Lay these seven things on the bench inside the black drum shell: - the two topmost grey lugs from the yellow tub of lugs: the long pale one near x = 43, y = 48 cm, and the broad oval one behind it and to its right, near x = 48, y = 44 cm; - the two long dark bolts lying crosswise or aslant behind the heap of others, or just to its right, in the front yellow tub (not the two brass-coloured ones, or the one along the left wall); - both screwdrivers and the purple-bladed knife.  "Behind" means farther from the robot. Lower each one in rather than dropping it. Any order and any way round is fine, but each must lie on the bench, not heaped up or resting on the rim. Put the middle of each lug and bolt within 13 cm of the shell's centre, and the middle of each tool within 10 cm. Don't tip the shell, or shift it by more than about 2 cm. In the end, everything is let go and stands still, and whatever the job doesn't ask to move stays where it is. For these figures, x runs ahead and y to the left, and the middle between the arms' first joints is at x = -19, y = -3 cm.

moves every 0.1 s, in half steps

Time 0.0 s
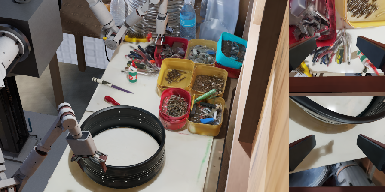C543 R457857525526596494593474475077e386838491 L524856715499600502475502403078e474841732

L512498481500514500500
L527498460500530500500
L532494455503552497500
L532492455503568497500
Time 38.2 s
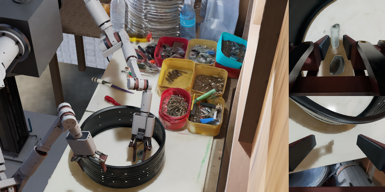C543 R457857525526596494593474475077e386838491 L497880558487586451403499525029e478813681

L501420543500512500500
L500408572500520498500e533510556
L501416593497526497500e534516568
L495424602496532499500
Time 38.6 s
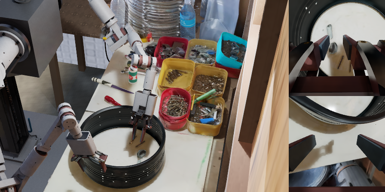C543 R457857525526596494593474475077e386838491 L496862574479586453409500541029e485813692

L495432611497534497500
L499438618497534497500
L501450617497534497500
L504456623499534496500e522502571
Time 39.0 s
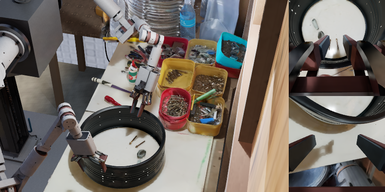C543 R457857525526596494593474475077e386838491 L494850600468586459424502564029e493813709

L505468627499532496506e516508570
L507474624498532499506
L509482632500532498507
L511488633499530496500
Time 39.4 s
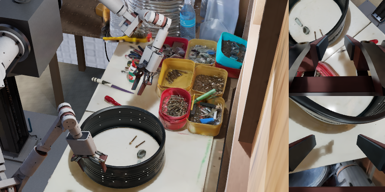C543 R457857525526596494593474475077e386838491 L495845627460586467443504582035e496813725

L509488632498530499505
L506490630500530498500e497508571
L506490630499530496505e495508569
L502492630498530499500
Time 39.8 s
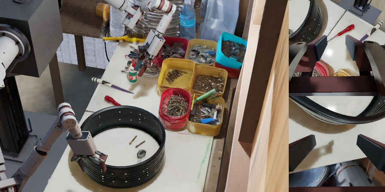C543 R457857525526596494593474475077e386838491 L496841655454586476465507593040e497813742

L503496633500530498500
L501498634500532498500
L500504632500532498500
L501510634499532496500e476510570
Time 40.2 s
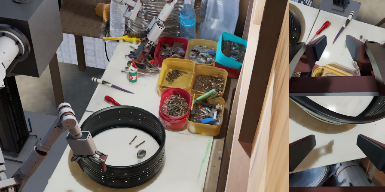C543 R457857525526596494593474475077e386838491 L496841684451586488490508599041e494812758

L497526627499536496500e471520563
L494540621498536499500
L487566613500538498500
L486584599500538498500
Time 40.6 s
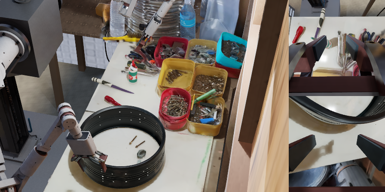C543 R457857525526596494593474475077e386838491 L495850707451587499515510598041e488816771

L482600575500532500500
L483608556501528498500
L487590532502518500500
L491568515e474530503
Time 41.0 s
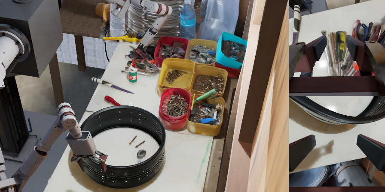C543 R457857525526596494593474475077e386838491 L492870719452588509536510593041e480822778

L497534505e485520498
L496510501
hold
hold
L504518499
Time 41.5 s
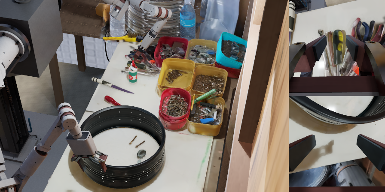C543 R457857525526596494593474475077e386838491 L491874720452587510536510593041e478825778

L507536496
L504540499500502500500
L500538500
L500530500
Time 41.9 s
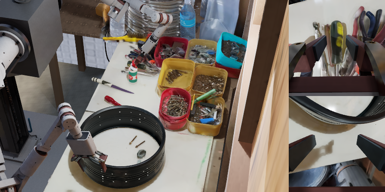C543 R457857525526596494593474475077e386838491 L493882719453588509537510593041e477827777

L498522500
L498510500500500500460
L500502500500500500460
L500500500500500500471
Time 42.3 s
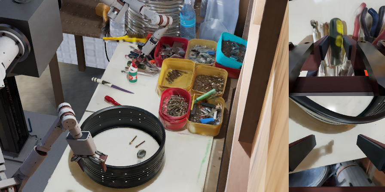C543 R457857525526596494593474475077e386838491 L493884719453588509536510593028e476827777

L500500500500500500472
L500500500500500500472
L500500500500500500472
L490480502
L481458505
L477442500
L478434495
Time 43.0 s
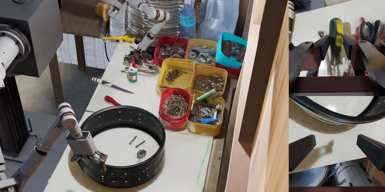C543 R457857525526596494593474475077e386838491 L488876719452587509537510592028e476826778

L490460494
L501490498
L500498500
hold
L494470491500498500490
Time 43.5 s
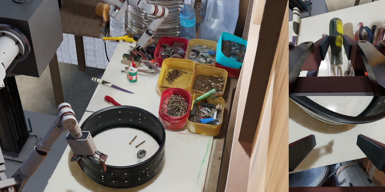C543 R457857525526596494593474475077e386838491 L487871719452587509536510593028e478825778

L487442483500494500490
L467418467500482500490
L443402453500472500490
L447414429498466499490
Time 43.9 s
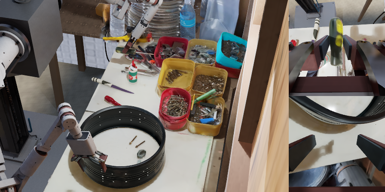C543 R457857525526596494593474475077e386838491 L479854710451587502520509598028e481823775

L455424410498462499490
L466438391498462500490
L479454377498462500490
L488468371498466500490
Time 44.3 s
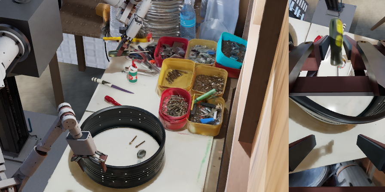C543 R457857525526596494593474475077e386838491 L473842690452587488493510599028e486822765

L495476373498468500490
L500482368498468500490
L501486366498468500490e509510399
L500490370500470500490e504510400
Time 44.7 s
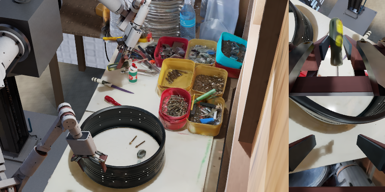C543 R457857525526596494593474475077e386838491 L473839658458587474465510593028e490824743

L499492364499470502490
L501496366499470502490
L502498368498472500490
L501502366500472500490
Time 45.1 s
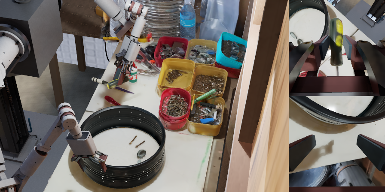C543 R457857525526596494593474475077e386838491 L474838629465587464444511582028e490824724

L500506370500472500490
L498508370498472500490
L498512370500470502490
L501522372500468502490
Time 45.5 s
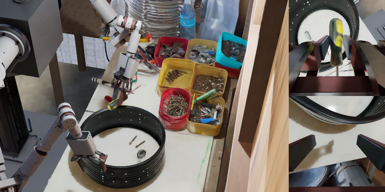C543 R457857525526596494593474475077e386838491 L475841600474586457426511566028e486822705

L500524370498468500490
L503540380500466500490
L507552381500462502490
L511576398500460502490
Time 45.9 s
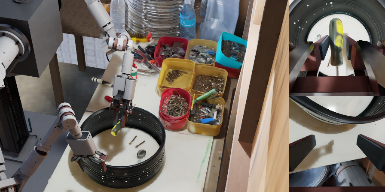C543 R457857525526596494593474475077e386838491 L478850574487586450410511542028e478823691

L513592414500458502490
L513604437500464502490
L510606456499472502490
L507594480500482502490
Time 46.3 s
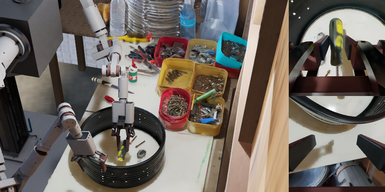C543 R457857525526596494593474475077e386838491 L482872562499586448402510518028e468830686

L500578494500492502490
L498556499e469526500
L498538500e470522497
L496520499500500500514
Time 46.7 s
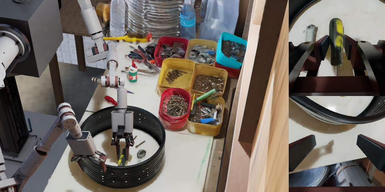C543 R457857525526596494593474475077e386838491 L481882561500586448402510516029e463834686

L498506500500500500513
L500502500500500500511
hold
hold
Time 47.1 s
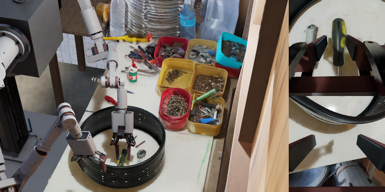C543 R457857525526596494593474475077e386838491 L481882561500586448402510516039e462834686

hold
hold
L500470508
L500440515500502500500
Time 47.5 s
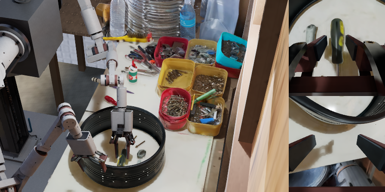C543 R457857525526596494593474475077e386838491 L480879562500586449402510517039e464834686

L497414536502524500500
L495402561504544499500
L497406579503558497500
L495422588503568497500
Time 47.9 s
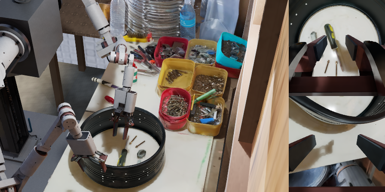C543 R457857525526596494593474475077e386838491 L477860576481587455415509552039e475826690

L496434600503572497500
L495440604505572497500
L494454615505568497496
L492464622505566497500
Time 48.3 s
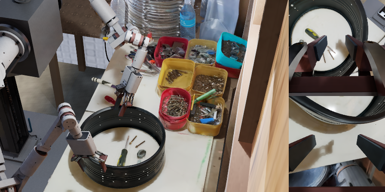C543 R457857525526596494593474475077e386838491 L475849600463589474455508589038e487816697

L489484627505566497495
L489496627504564499500
L490518622506562499500
L488536625505564497500
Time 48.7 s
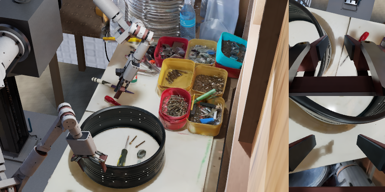C543 R457857525526596494593474475077e386838491 L472850627457590497505505600034e491815706

L487556613506568499500
L488570600506570499500e479542516
L491582579506564499500e465556501
L488594557506562499500
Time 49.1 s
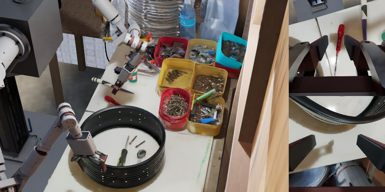C543 R457857525526596494593474475077e386838491 L471865647464591522554501584034e488822710

L493578529504536499500
L497564513502512500500e460550496
L500534506e463542493
L493510498
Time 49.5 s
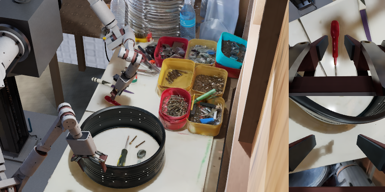C543 R457857525526596494593474475077e386838491 L470877651466590528563500577034e482829710

hold
hold
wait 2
L499520496
L499540494
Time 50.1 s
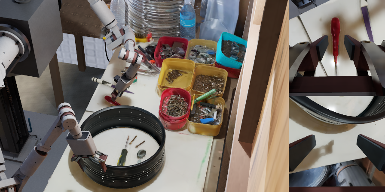C543 R457857525526596494593474475077e386838491 L470879650467590527563500578034e482830710

L499542496e466532488
L500540498e459538486
L493530496
L496522499
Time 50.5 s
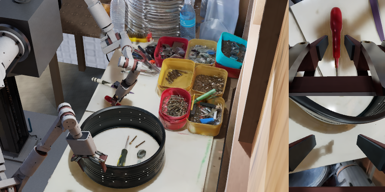C543 R457857525526596494593474475077e386838491 L470886649467590527563500578034e476835708

L499510502500502500466
L500504502502502500466e486510493
L500500500500500500478e487510491
L497500497500500500485
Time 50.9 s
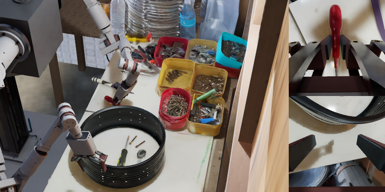C543 R457857525526596494593474475077e386838491 L470887649467590528564499577016e475836708

L500502500500500500485
L500500500500500500485
L500478500
L500456498
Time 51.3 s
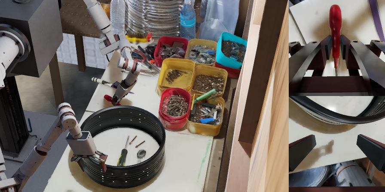C543 R457857525526596494593474475077e386838491 L470885650467590529564499577016e475836707

L498442490
L498432484e495488464
L499460488e492496475
L498492492
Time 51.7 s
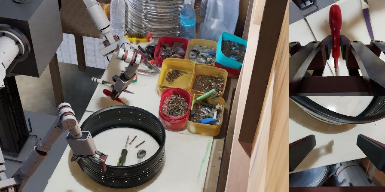C543 R457857525526596494593474475077e386838491 L469874647467590528564500577016e475833702

hold
hold
L498472492500496500490
L496446483500494500490
L493422454498472500490
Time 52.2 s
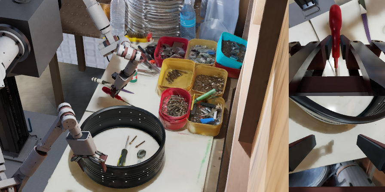C543 R457857525526596494593474475077e386838491 L469867645465590526559499581016e475831698

L491406432499450502490
L490412412499442502490e512452451
L491424401498438500490e519448462
L496442394498442500490
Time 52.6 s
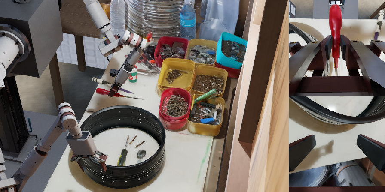C543 R457857525526596494593474475077e386838491 L467850625457590508518499598016e476823688

L493458384499446502490
L492480378499448502490e508456465
L493496376498452500490e530446486
L502522384502450500490
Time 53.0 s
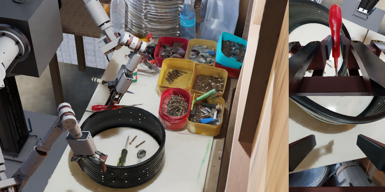C543 R457857525526596494593474475077e386838491 L466847598456589489477501597016e477815681

L501538388502446500490
L500554403500438502490e499508504
L505562422500434502490e487532514
L507568438500434502490
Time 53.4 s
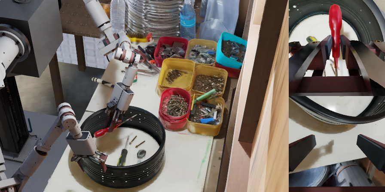C543 R457857525526596494593474475077e386838491 L467858578466589470434500575016e475817681

L504572450499432502490
L503580462499440502490
L499584471500450502490
L499578486500470502490
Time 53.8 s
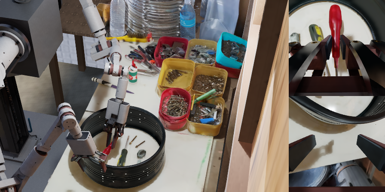C543 R457857525526596494593474475077e386838491 L468874569480589458409500541016e467830685

L495568497500490502490
L500550500
L500534500
L500518502500500500514
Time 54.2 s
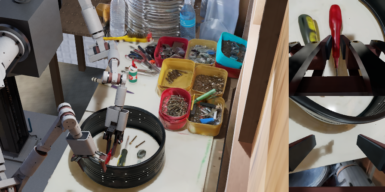C543 R457857525526596494593474475077e386838491 L468883569481588457407499538017e464833686

L500508502500500500513
L500502500500500500511
hold
hold
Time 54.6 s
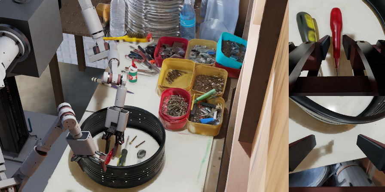C543 R457857525526596494593474475077e386838491 L468884569481588457407499538027e464833687

hold
L501472506
L502440510
L505412530500514498500
L505394552500526498500
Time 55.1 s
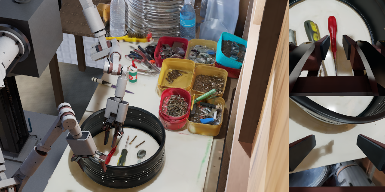C543 R457857525526596494593474475077e386838491 L467873573479589459410499543027e467831687

L506396573500538498500
L503404586500546498500
L504420596500546498500
L500432605500546498500
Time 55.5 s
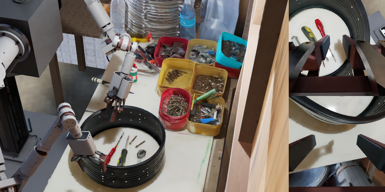C543 R457857525526596494593474475077e386838491 L466852594466589469432499573027e479823694

L495454617500544500505e548482560
L492470624500542500505e542490570
L493488628500538498506
L486498625500538498500
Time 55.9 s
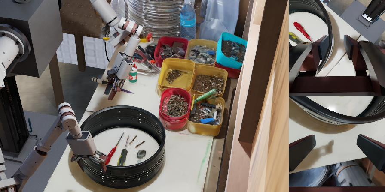C543 R457857525526596494593474475077e386838491 L465845617459589479455500589032e486822705

L485506630501540498505
L485512628502540500500
L483518628500540500500e492532566
L482524626500540500500e486536566
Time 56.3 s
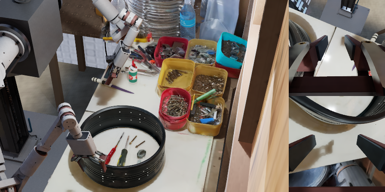C543 R457857525526596494593474475077e386838491 L461848645456589493485500599035e488826720

L481530620500542500500
L482536624500544500500
L482548616500544500500
L482562616502546500500
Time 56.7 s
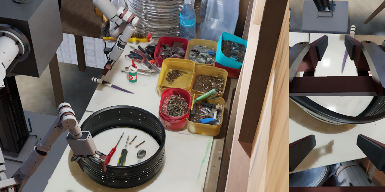C543 R457857525526596494593474475077e386838491 L457857674456589510523501597035e484832737

L487578594502540500500e457544558
L488590575502538500500e446550547
L488578542502522501500
L494562516502508501500
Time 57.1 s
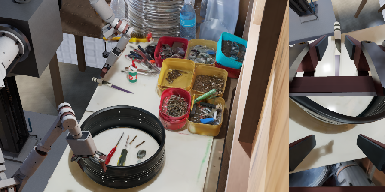C543 R457857525526596494593474475077e386838491 L455873687460589520544500590035e475840747

L499534504
L499510502e485514498
Le486512495
hold
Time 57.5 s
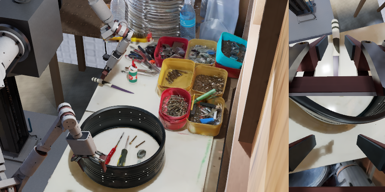C543 R457857525526596494593474475077e386838491 L455876688460589521545499589035e473842747

hold
hold
L500520500500496500500
L500540498500494500500
L498544500
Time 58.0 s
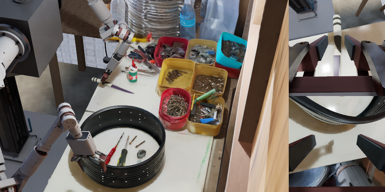C543 R457857525526596494593474475077e386838491 L455881687460589519543500590035e471844749

L497540503e463528501
L499530502e462530495
L496522499
L498512499500498500464
